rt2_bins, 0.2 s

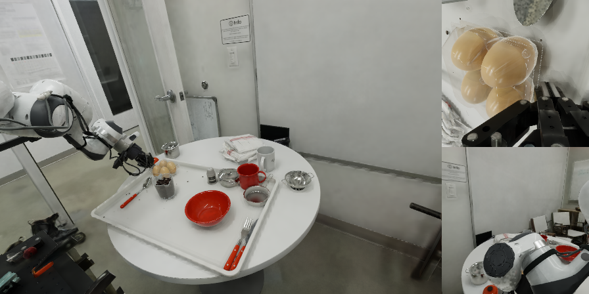R 674 302 31, 32 -53 -79, -9 81 -58, 1. Camera 139 -559 585, 70 55 -46, 56 -82 -14

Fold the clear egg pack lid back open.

0 128 128 128 128 128 128 255
